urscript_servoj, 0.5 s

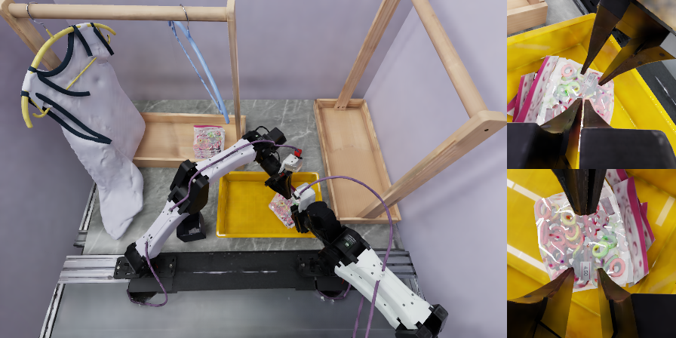R joints 38 21 17 -35 7 6, 159 -205 74, 68 37 -63, 49 -87 1, 27. L joints -50 145 132 -64 70 55, 218 -175 112, -66 -67 -34, -75 57 34, 4. Camera -123 -39 936, 47 -2 -88, -1 -100 1
servoj([0.6556, 0.3634, 0.2896, -0.6192, 0.1280, 0.0982]) # right
rq_move(177) # right
servoj([-0.8804, 2.5354, 2.3110, -1.1206, 1.2275, 0.9613]) # left
rq_move(244) # left

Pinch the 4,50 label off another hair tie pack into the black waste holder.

servoj([0.6513, 0.3536, 0.2925, -0.5990, 0.1257, 0.1121]) # right
rq_move(178) # right
servoj([-0.8856, 2.5931, 2.3112, -1.1251, 1.2321, 0.9501]) # left
rq_move(246) # left
